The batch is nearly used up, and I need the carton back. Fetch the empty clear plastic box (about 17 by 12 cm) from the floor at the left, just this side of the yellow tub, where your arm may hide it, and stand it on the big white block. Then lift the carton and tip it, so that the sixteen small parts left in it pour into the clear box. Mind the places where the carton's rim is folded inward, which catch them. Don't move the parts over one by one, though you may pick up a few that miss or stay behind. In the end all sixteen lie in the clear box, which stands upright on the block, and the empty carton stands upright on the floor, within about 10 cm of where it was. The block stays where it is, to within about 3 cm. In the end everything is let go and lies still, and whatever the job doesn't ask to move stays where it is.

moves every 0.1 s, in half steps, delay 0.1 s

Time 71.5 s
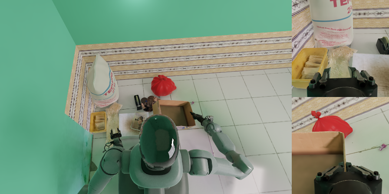C562 R605857399461557573590539518004e639764268 L425851359470553580595509530045e410772225

R544540503504494478497
R547544509506492474497
R542540505504494478497
R534544504503492480497
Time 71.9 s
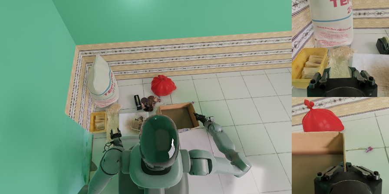C562 R613864400467560572594524523004e638766271 L425851359470553580595509530045e410772225

R528546506504492478497
R526546504503494480497
R516534501501494488497
R512524503501496492497e486520505
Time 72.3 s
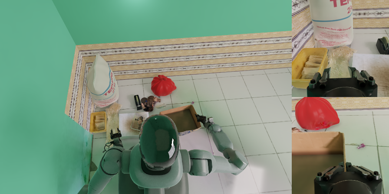C562 R618873400472564572595510529004e636769274 L425851359470553580595509530045e410772225

R508522503502498494497e486520503
R502520504
R502514504502498498497
R504512504
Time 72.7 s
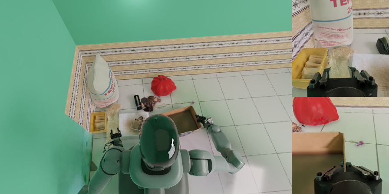C562 R620878400473565571595506530004e634772275 L425851359470553580595509530045e410772225

R504512502502498496497
R502514502
R502514502
R502508504502500498497
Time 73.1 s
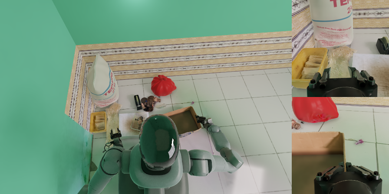C562 R620881400474565571595504531004e633774276 L425851359470553580595509530045e410772225

hold
hold
hold
hold
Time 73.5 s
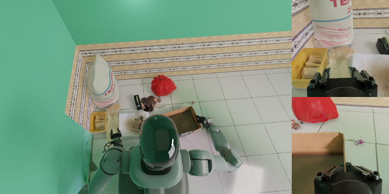C562 R620881401474564572595503531004e632774276 L425851359470553580595509530045e410772225

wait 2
R504498494500500500527
R505496492500500498527
R514454471500500498540
R521412454500500500531
R531390448502498500520
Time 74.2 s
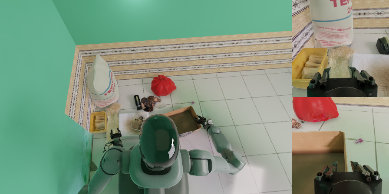C562 R622875394475565571595504531047e637767272 L425851359470553580595509530045e410772225

R529384452502498500508
R516428475
R504466498e509478487
R496490504e497504492
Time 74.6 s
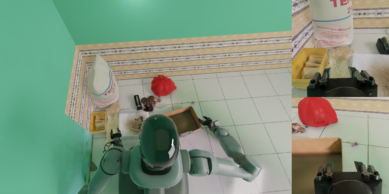C562 R627861388475565571595503531054e645753265 L425851359470553580595509530045e410772225

R494496502
R496494504
R496496502
R498496502
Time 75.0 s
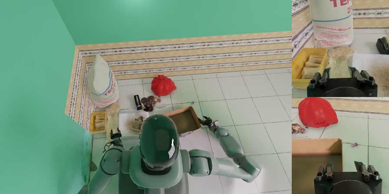C562 R626861388474565571595503531054e644753264 L425851359470553580595509530045e410772225

hold
hold
hold
hold
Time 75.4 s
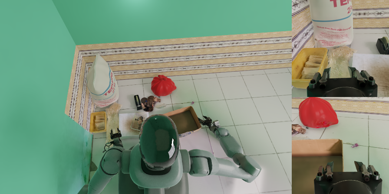C562 R626861388474565572595503531054e644753264 L425851359470553580595509530045e410772225

hold
hold
hold
hold
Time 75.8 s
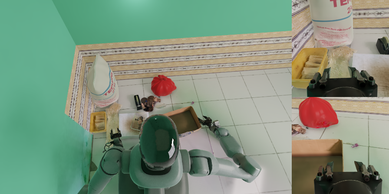C562 R626861388474565572595503531054e644753264 L425851359470553580595509530045e410772225

hold
hold
hold
hold
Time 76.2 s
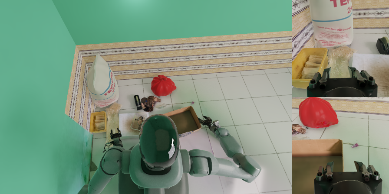C562 R626861388474565572595503531054e644753264 L425851359470553580595509530045e410772225

hold
hold
hold
hold
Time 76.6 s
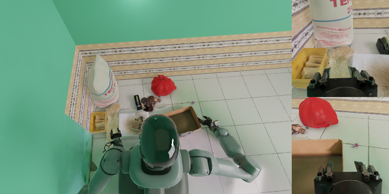C562 R626861388474565572595503531054e644753264 L425851359470553580595509530045e410772225

done
